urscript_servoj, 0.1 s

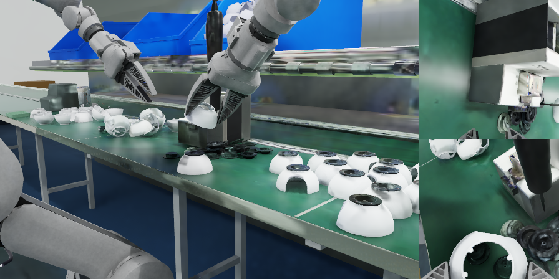R joints 33 -62 -149 -103 84 -11 38, 469 -109 116, 8 73 -67, 86 -39 -32, 66. L joints -17 75 122 -89 -143 52 -1, 522 190 136, 25 -69 -68, 10 -68 73, 23. Camera -73 -722 224, 66 73 -20, 74 -67 -1
servoj([0.5694, -1.0887, -2.6027, -1.8018, 1.4598, -0.1888, 0.6649]) # right
rq_move(114) # right
servoj([-0.2917, 1.3027, 2.1221, -1.5595, -2.4898, 0.9051, -0.0248]) # left
rq_move(207) # left

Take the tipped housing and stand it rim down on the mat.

servoj([0.5905, -1.0635, -2.5896, -1.7743, 1.3381, -0.2190, 0.6952]) # right
rq_move(124) # right
servoj([-0.3409, 1.2595, 2.1176, -1.6063, -2.4806, 0.8475, 0.1309]) # left
rq_move(205) # left
